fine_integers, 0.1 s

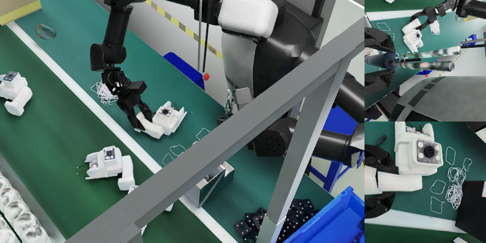R 295 -296 48, -16 53 -84, 95 32 1, 43. L 189 34 326, -33 -70 -64, -90 43 0, 34. Camera 928 627 1545, -40 -45 -80, -74 67 0
29466,-29575,4769,-15379,-21407,-4749,4337,18882,3442,32612,12429,-19714,5846,3442

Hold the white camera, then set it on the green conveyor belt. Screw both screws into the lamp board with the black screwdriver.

29468,-29559,4775,-15371,-21419,-4746,0,18907,2660,33259,12430,-19669,5868,0
